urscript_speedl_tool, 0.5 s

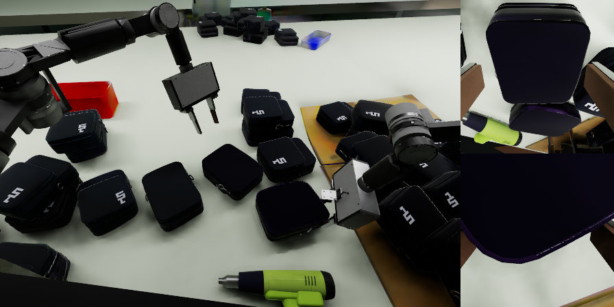R 265 564 297, -21 97 11, 21 -6 98, 66. L -71 433 522, 28 92 -27, 70 0 71, 61. Base. Head 6 47. Camera 612, 0 73 68, 100 0 0

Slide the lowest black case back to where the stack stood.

speedl(in_tool([0.002, -0.001, -0.008, 0.00, 0.00, 0.00]), a=5) # right
rq_move(25) # right
speedl(in_tool([0.000, 0.000, 0.000, 0.00, 0.00, 0.00]), a=5) # left
rq_move(45) # left
set_base([0.000, 0.000, 0.000])
set_head([0.00, 0.00])
